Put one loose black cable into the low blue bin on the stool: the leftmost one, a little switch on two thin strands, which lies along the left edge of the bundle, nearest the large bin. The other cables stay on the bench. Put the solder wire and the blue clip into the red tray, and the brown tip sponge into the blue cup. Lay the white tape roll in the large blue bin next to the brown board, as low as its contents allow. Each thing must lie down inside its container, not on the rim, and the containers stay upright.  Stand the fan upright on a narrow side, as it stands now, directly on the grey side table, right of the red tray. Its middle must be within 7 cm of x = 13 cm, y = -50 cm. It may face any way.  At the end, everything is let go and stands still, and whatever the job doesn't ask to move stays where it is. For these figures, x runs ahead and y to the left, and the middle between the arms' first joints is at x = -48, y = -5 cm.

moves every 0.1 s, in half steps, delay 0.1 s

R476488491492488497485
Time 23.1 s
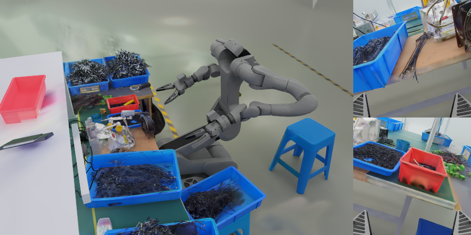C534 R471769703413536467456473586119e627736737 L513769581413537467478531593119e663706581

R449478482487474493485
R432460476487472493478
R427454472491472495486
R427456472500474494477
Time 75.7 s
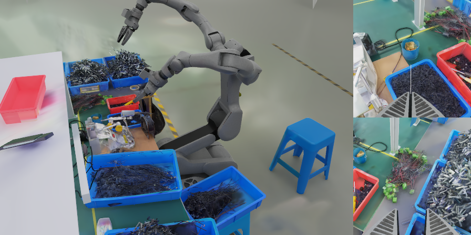C534 R406692749449580467433487573038e517660784 L436735635433573513519500598000e556637578

L464546553501506492500
L463544555498508493500
L464540559500508494500
L463538561500506494500
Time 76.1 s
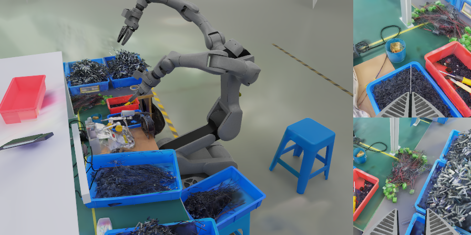C534 R406692749449580467433487573038e517660784 L427741646437576516524499597000e544642587

L464538559499506496500
L465536562499506496500e448540543
L463538561499506496500e448546543
L463544555499504496500
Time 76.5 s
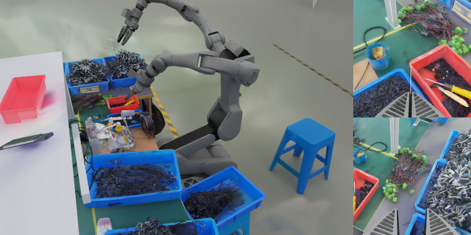C534 R406692749449580467433487573038e517660784 L419746658439577519527498596000e535647597

L464542559499504496500
L463536563
L463536561499504497500
L465538562
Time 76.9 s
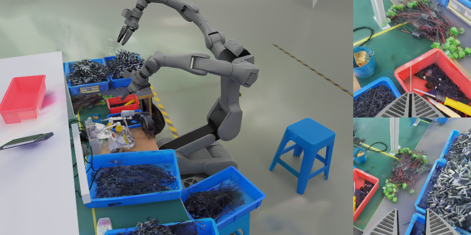C534 R406692749449580467433487573038e517660784 L412751667441578519528498596000e528653607

L465540562e470556566
L468546559e473560565
L477554547
L487542536
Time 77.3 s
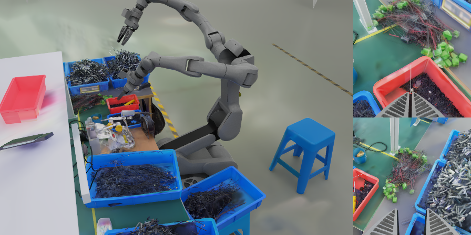C534 R406692749449580467433487573038e517660784 L404759678441578520529498596000e523663620

L491536526
L489536519
L491536518
L495530515
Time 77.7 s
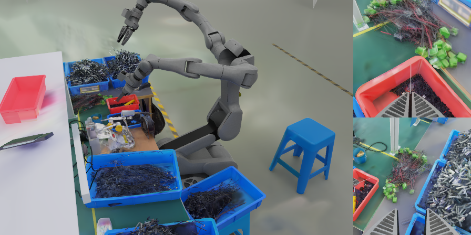C534 R406692749449580467433487573038e517660784 L402764682441579520529498596000e521668627

L498522512e495526509
L499520508e496524501
L502526501
L501524498
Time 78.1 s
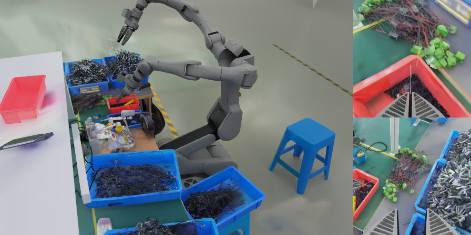C534 R406692749449580467433487573038e517660784 L401767684442579520529498596000e521672629

L499518502
L499516502
L499516504
L497512503
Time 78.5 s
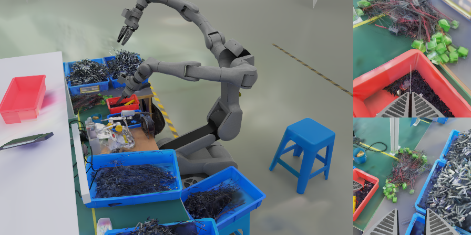C534 R406692749449580467433487573038e517660784 L402769684442579520529498596000e521673630

L497506503502502501514
L496502501502500501511
L494502498500500500509
L496502499
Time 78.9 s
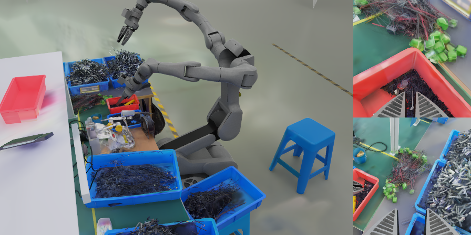C534 R406692749449580467433487573038e517660784 L401770684442579520530497595011e520674630

L502506501e498508495
L502506501e497506490
L500508494
L499500496
